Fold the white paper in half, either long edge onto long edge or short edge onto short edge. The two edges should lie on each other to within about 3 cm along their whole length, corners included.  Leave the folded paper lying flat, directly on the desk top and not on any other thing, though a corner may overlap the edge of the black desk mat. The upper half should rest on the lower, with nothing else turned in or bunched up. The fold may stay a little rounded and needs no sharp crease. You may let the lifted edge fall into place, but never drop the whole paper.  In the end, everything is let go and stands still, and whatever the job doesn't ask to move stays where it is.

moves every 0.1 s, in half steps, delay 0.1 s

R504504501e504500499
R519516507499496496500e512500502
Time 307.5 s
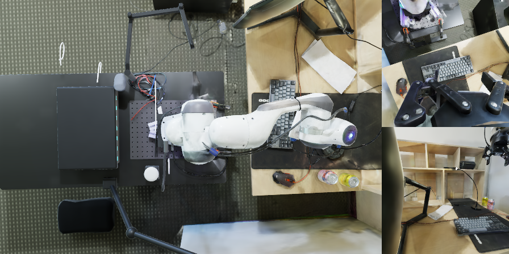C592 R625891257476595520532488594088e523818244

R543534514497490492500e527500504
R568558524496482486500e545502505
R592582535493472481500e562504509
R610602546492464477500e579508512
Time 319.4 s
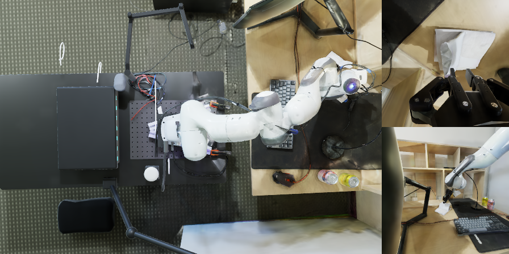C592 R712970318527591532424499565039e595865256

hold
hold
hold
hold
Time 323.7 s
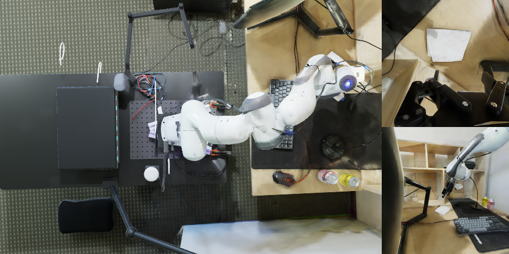C592 R700952318527591532424500565088e584848253

hold
hold
hold
hold
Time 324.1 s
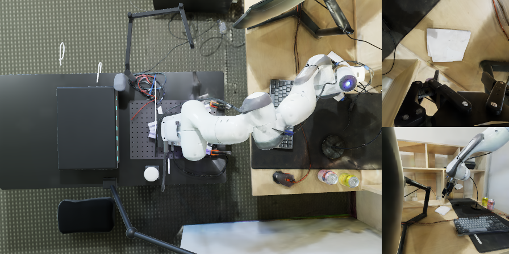C592 R700952318527591532424500565088e584848253

done
